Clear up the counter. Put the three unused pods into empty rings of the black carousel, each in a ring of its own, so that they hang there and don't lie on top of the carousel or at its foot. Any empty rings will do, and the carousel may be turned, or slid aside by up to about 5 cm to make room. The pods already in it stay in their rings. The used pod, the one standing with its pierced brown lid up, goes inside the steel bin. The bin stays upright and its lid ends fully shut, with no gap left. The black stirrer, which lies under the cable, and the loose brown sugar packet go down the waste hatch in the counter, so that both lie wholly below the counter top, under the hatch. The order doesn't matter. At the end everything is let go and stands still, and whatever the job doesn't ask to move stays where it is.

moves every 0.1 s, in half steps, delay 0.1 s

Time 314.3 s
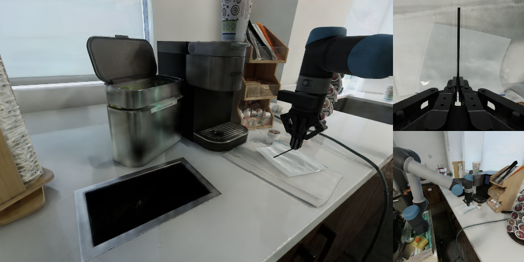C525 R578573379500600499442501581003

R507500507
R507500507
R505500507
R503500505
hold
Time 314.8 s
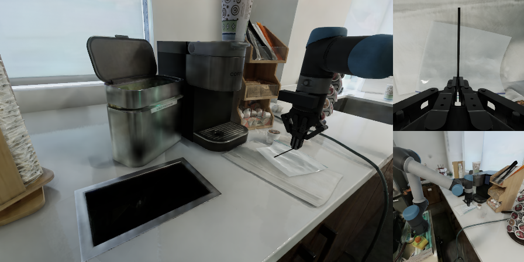C525 R579573380500600500442500582003

hold
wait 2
R480500499
R428500494500498500497
R351500482500496500497
R264500459500494500497
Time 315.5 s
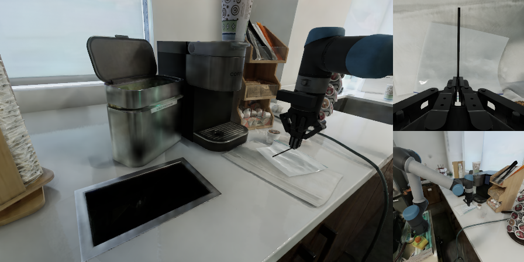C525 R576573380500600500442500581003

R290500460500494500497
R234504428500492500497
R298504437500494500497
R248510397500492500497
R306508414
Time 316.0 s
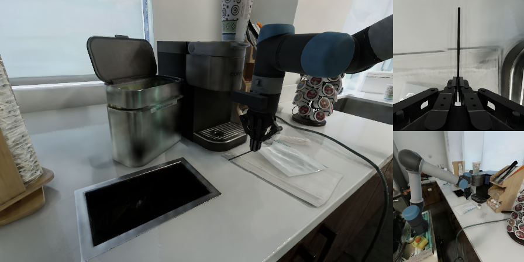C525 R543573374500600500439500580003

R262512372500494500497
R319510396
R294514363500494500497
R301516350500494500497
R343514375
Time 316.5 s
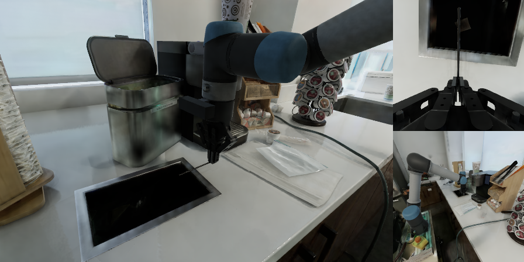C525 R512574358500600500437500578003

R375512391
R421508428
R453506453
R474504473
R486502485
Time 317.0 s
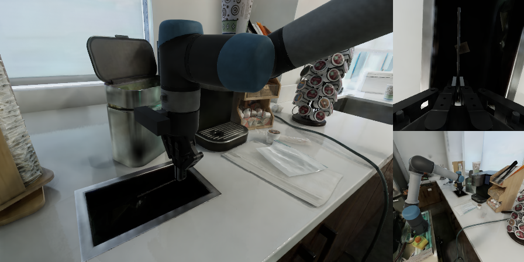C525 R494576344500600500436500577003

R493502491
R497500495
R499500496
hold
hold
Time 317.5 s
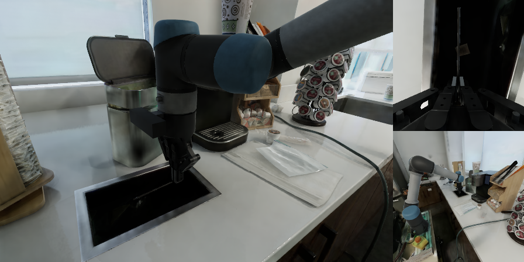C525 R493576342500600500436500577003

hold
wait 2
R500500500500500500540
R500500500500500500540
R500500500500500500540
R500500500500500500540
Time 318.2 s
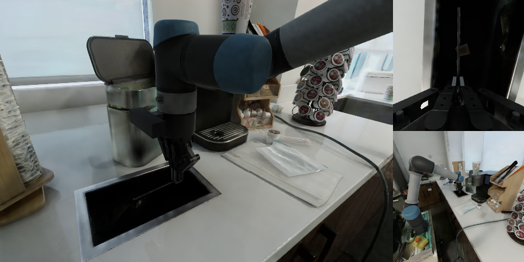C525 R493576342500600500436500577008

R500500500500500500540
R500500500500500500534
R500500500500500500521
R500500500500500500521
R500500500500500500513
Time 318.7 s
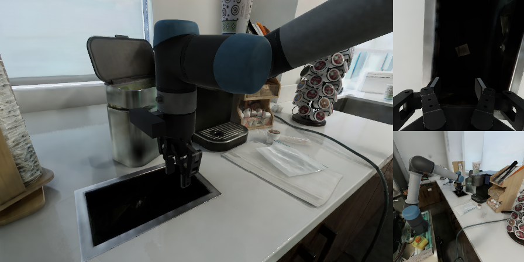C525 R493576342500600500436500577061

hold
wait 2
R514496515
R552492554
R610484604500496500500
R674474654
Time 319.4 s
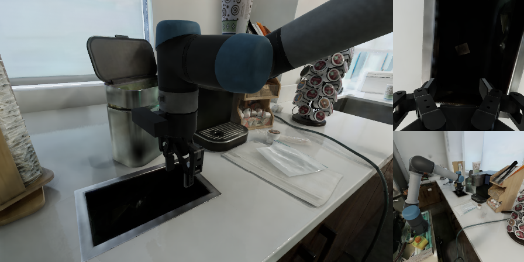C525 R496576346500600500436501576064

R653476634
R695474650500496500500
R726472651502494500500
R687478618
R702478612
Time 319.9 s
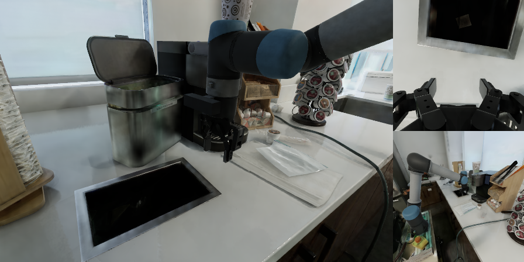C525 R524572368500600499434501575064

R693480594500496500500
R666482573
R621486551
R576492529
R542494515
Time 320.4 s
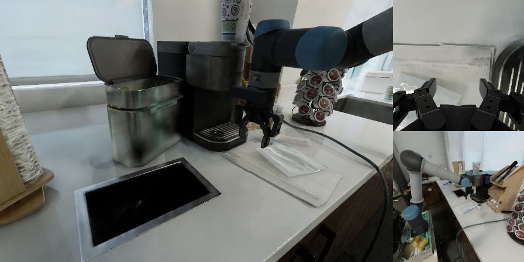C525 R547570379500600499432501574064

R521496508
R510496502
R506498501
R504498501
hold
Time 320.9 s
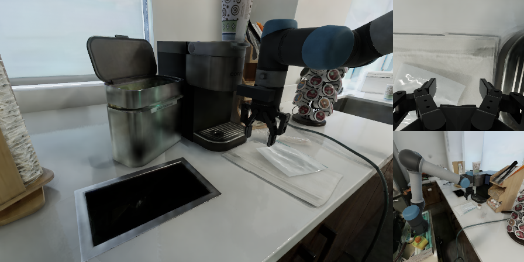C525 R550570381500600499432501573064

hold
hold
R522494536502498500500
R577484617502494500500
R638474688500492500500
R628478674500492500500
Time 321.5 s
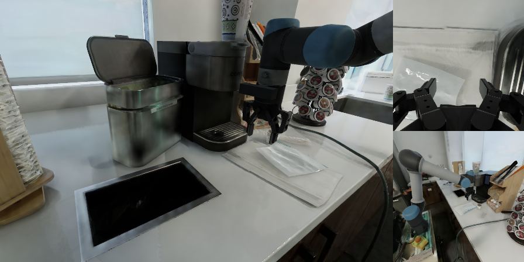C525 R554569385500600500432500573064

R634480665500494500500
R594488612
R561494571
R534498540
R517502521
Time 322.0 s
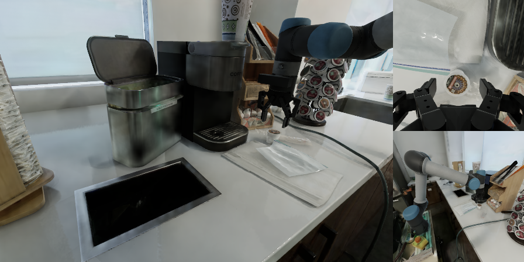C525 R571566407500600500429500571064

R505502509
hold
R494502497
R493502495
R493500493
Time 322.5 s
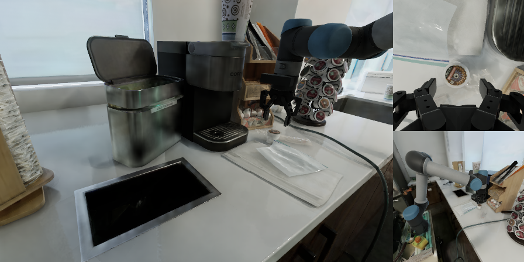C525 R573566410500600500429500571064

R493500493
R495500495
R497500495
hold
hold
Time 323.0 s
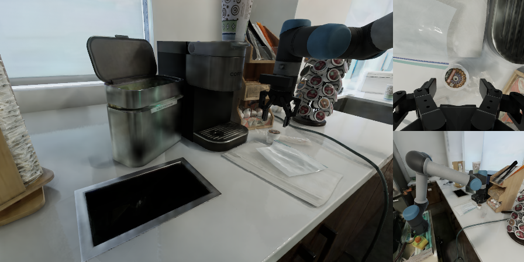C525 R572566409500600500429500571064

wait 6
R504518501
R508552501
R510570500
R510564500
R508548499
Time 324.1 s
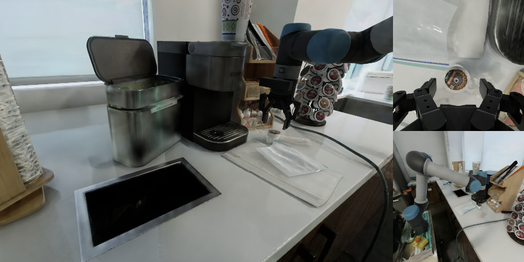C525 R573571409500600501429500571064

R504532499
R502520498
R502512498
R500506498
hold
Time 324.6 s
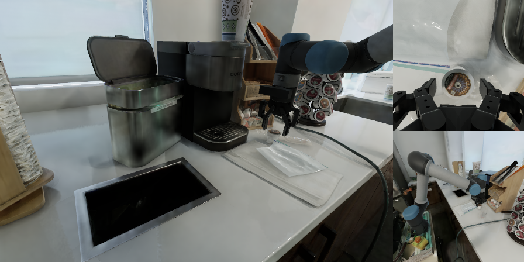C525 R573575409500600500429500571064

hold
R500496500
R500496500
R500496502
R500494502
R500494502
R500496502
R500496502
hold
R500496502500500500460
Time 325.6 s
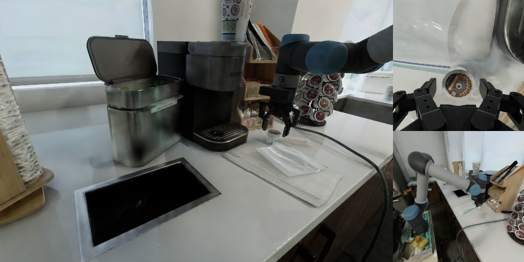C525 R573575408500600500429500571064

R500496502500500500460
R500498500500500500460
hold
R500500500500500500460
R500500500500500500460
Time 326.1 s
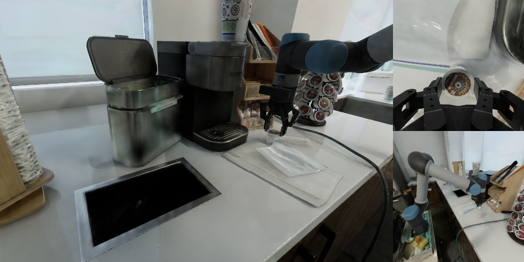C525 R573574409500600500429500571046

R500500500500500500460
R486486485500490498460
R454450447503468492490
R412396389507436485490
R377344320510402475490
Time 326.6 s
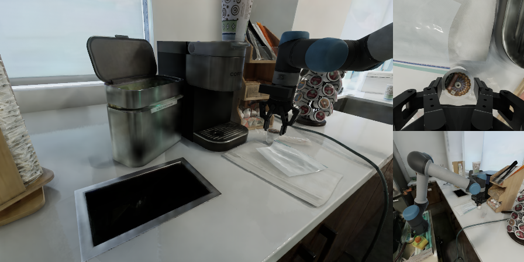C525 R571572407501600500426501567046

R394364340508414479490
R389336294509394471490
R422380342508420479490
R424358304509404473490
R436350282509396471490
